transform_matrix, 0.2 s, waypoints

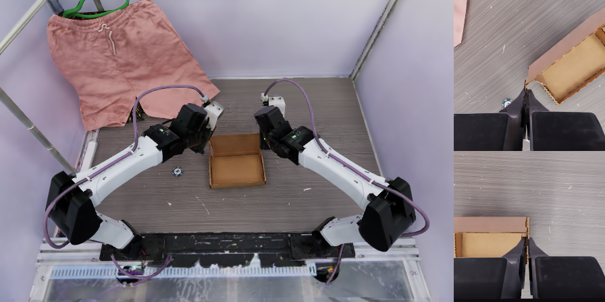R 314 -136 180, 73 5 -68, 6 -100 0, 0. L 306 69 180, 61 -34 -72, -58 -81 -10, 0. Camera -170 -9 944, 50 0 -87, -1 -100 -1
right matrix: 0.678 0.063 0.732 0.314 0.044 -0.998 0.046 -0.136 0.733 0.001 -0.680 0.180; gripper: 0.000
left matrix: 0.545 -0.579 0.607 0.306 -0.477 -0.809 -0.344 0.069 0.690 -0.102 -0.717 0.180; gripper: 0.000

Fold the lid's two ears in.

right matrix: 0.676 0.054 0.735 0.314 0.038 -0.999 0.039 -0.137 0.736 0.002 -0.677 0.180
left matrix: 0.640 -0.349 0.684 0.305 -0.294 -0.934 -0.201 0.066 0.709 -0.073 -0.701 0.180
